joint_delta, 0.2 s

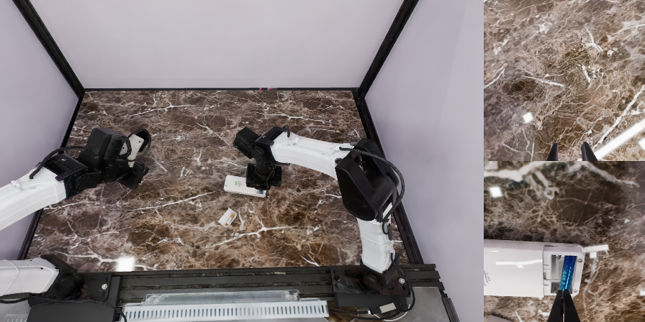R joints 49 120 89 -58 1 52, 279 -122 39, 1 0 -100, -12 -99 0, 0. L joints -31 75 50 -29 -1 0, 294 226 136, 50 -29 -81, -50 -87 0, 21. Camera -114 -30 838, 52 -3 -85, -3 -100 2

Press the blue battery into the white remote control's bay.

R500508465537500500500 L500500500500500500499
